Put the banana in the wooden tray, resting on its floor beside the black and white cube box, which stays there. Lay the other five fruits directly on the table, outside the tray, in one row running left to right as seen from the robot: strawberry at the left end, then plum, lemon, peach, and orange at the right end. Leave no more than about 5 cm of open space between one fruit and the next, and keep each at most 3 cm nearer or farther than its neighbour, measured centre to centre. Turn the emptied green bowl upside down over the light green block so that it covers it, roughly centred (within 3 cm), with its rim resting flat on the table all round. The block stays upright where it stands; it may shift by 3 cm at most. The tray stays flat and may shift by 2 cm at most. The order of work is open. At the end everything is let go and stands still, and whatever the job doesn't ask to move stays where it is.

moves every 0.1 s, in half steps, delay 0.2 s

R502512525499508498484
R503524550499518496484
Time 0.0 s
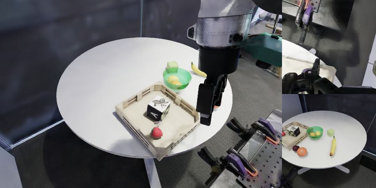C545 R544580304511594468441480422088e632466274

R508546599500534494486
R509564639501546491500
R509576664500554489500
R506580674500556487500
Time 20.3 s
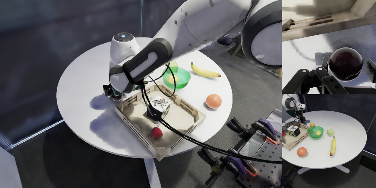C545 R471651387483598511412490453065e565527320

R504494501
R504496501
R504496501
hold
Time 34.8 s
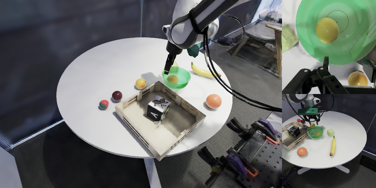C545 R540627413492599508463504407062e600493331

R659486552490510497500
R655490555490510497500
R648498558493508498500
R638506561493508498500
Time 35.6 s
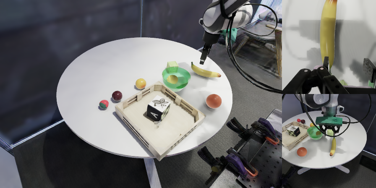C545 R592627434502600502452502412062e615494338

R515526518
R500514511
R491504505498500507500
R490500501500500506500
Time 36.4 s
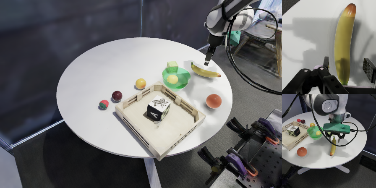C545 R598632438501600500451500413062e617499343

hold
hold
hold
hold
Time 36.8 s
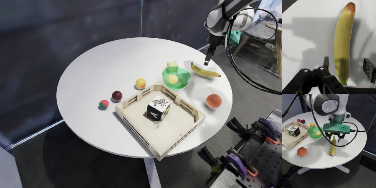C545 R597632438500600500451500413062e617499343

R503520497
R507542495
R507572495
R506594500
R504594501
R502584506
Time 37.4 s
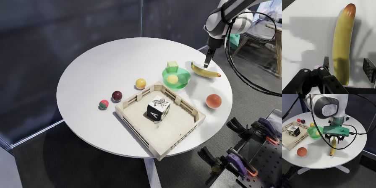C545 R598637437500600499451499413062e617501345

R498562511
R495542517
R496524518
R496514518
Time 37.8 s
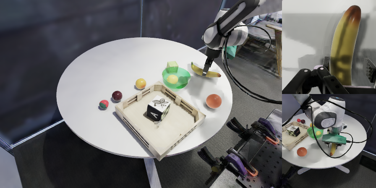C545 R599650435500600498451499413062e616507348

R498506518
R497504516
R497504516503498501460
R498506513503498501460
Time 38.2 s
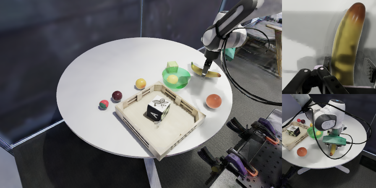C545 R599651436500600499451499413062e616509349

R498506511502498499460
R498506507502500499460
R499504504502500499461
R500504500500500500465
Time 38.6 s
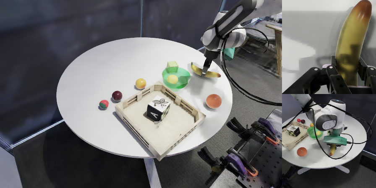C545 R598652437500600499452499412038e616510350

R500504500500500500465
R499504498500500500465
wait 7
R499476498
R499450498
R493398487500496500490
R488348477499492498490
R468328435497480499490
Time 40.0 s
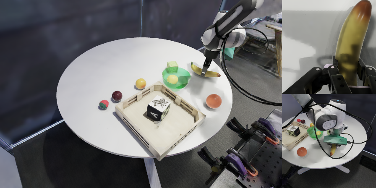C545 R598651438499600500452500412035e616509349

R452328388495468498490
R436370342494458496490
R429412313494450494490
R429446300495446491490
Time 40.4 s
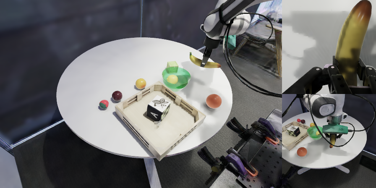C545 R589631433497600502464501407035e616497341

R433462305499444492490
R436468313502444493490
R438468318502444495490
R440466324503444497490
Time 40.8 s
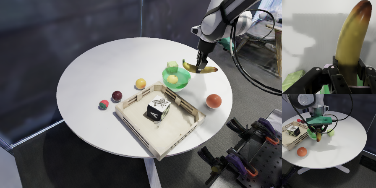C545 R575628411498600498487498401035e613487330

R439464328505444496490
R440466332505444496490
R441466334507444495490
R441468339507442495490
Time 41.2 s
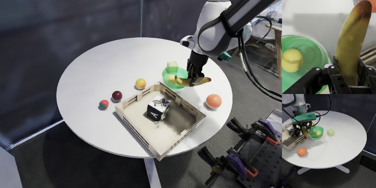C545 R560628386497600497515497401035e610481321

R441470340507442495490
R445496352507446495490
R449522361507448495490
R469562394507460495490
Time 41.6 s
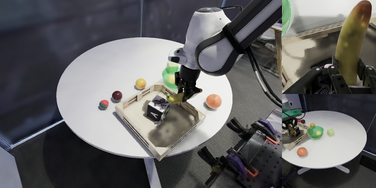C545 R543628358498600497547498412035e606478313

R481594424506472498490
R497604461503486497490
R507604485503494497490
R510578503
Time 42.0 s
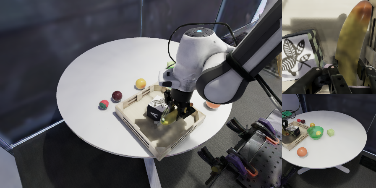C545 R537636344498600498562499422035e600481313

R504552511
R499524515506504498490
R498504513506504498490
R500500500500500500490
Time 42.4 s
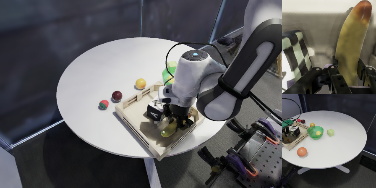C545 R538650341499600497564498424035e592489319

hold
hold
hold
R502500499500500500520
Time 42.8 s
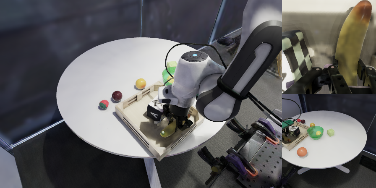C545 R538650341499600497564499424035e592489319

R502500499500500500520
R502500499500500500520
R503498501500500500512
R501494504
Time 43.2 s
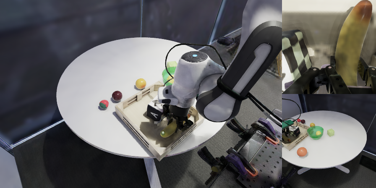C545 R538651341499600497565499424047e592489319

R500490506
R501490504
R503492503
R503492501
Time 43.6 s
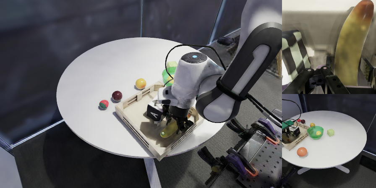C545 R537651341498600497564499423054e591490320

R503492501
R503492501
R504494501
R504494499
R506496498
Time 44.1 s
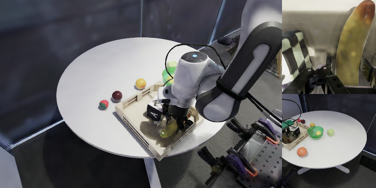C545 R537651341498600497564499423054e592490320

R507498495
R507500495
R507500495
R507500495
R506500498
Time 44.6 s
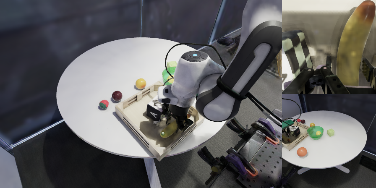C545 R537650342498600497564499424054e592489320

hold
hold
hold
hold
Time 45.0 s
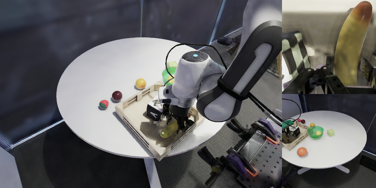C545 R538650341498600497565499424054e592489319

R501474502500502500500
R504450505
R526410520500524500534
R550380533500542500534
R589394553501572497532
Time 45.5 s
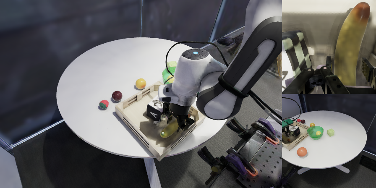C545 R538647342499600497563498423056e595487318

R617420567503594497522
R633456570503610497513
R635482571501618497500
R632494572501620497500
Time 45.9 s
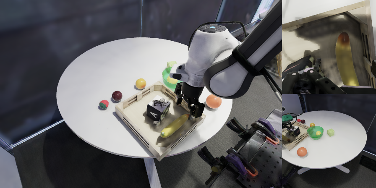C545 R550633351499600497533498405087e606477311

R625498577504622499500
R617498579504620501500
R611498579506618500500
R596498572506604500500
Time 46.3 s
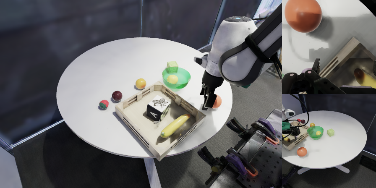C545 R572632362500600497473497404089e612474309

R583498566506592500500
R559500551507570502500
R541500543505556502500
R518500532505536502500
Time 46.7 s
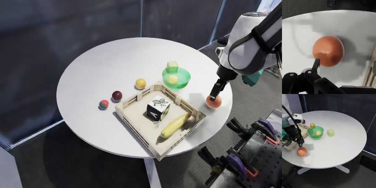C545 R588632371501600497430499429089e616474311

R505500526504522501500
R497500520506514500500
R495500521506510500500
R494500519506508500500
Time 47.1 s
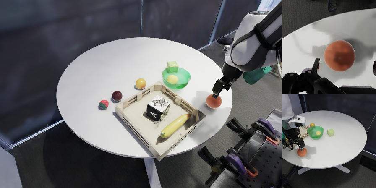C545 R593632373500600497419498441089e617474311

R494500519506506500500
R493502517504504501500
R495502515
R497504510
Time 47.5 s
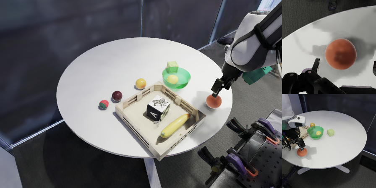C545 R593631374500600499418499443089e617474311

R500506506
R501506502
R501508502
R501506502
